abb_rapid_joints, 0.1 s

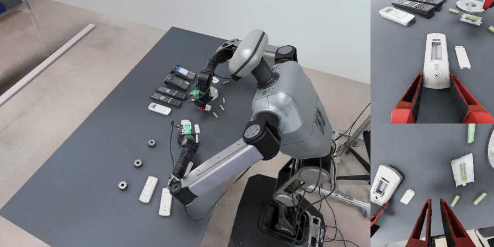R joints 20 145 -57 -23 -89 111, 343 -150 73, 0 1 -100, -35 -94 -1, 14. L joints 1 144 -63 72 39 -37, 370 26 13, 37 -67 -64, -88 -48 0, 49. Camera 25 835 1167, 26 -59 -76, -91 -40 0
T_ROB_R: MoveAbsJ [20.2,145.5,-56.7,-22.7,-88.8,110.7], vmax, fine, tool0;
T_ROB_R: g_MoveTo 14.2;
T_ROB_L: MoveAbsJ [1.3,144.0,-62.9,71.8,39.2,-37.2], vmax, fine, tool0;
T_ROB_L: g_MoveTo 48.5;

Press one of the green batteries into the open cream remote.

T_ROB_R: MoveAbsJ [19.5,136.3,-54.7,-22.9,-86.7,89.4], vmax, fine, tool0;
T_ROB_R: g_MoveTo 13.9;
T_ROB_L: g_MoveTo 5.4;
